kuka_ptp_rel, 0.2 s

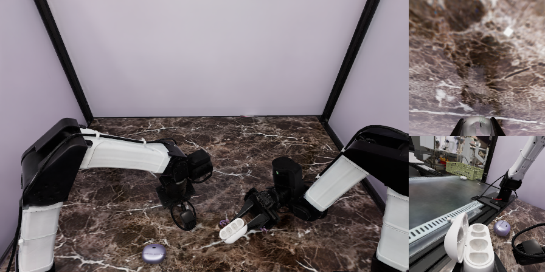R joints 48 108 30 62 -81 -28, 112 -65 118, -55 83 -4, 81 55 22, 24. L joints -56 117 80 -53 -16 94, 247 113 22, 23 14 -96, -50 86 0, 26. Camera -179 13 651, 77 0 -64, 0 -100 -1

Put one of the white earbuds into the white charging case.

R: PTP_REL {A1 -0.03, A2 0.34, A3 0.02, A4 0.52, A5 -0.04, A6 0.44}
R: GRIP(0.0)
L: PTP_REL {A1 0.71, A2 0.34, A3 4.01, A4 -4.14, A5 7.62, A6 1.72}
L: GRIP(22.6)
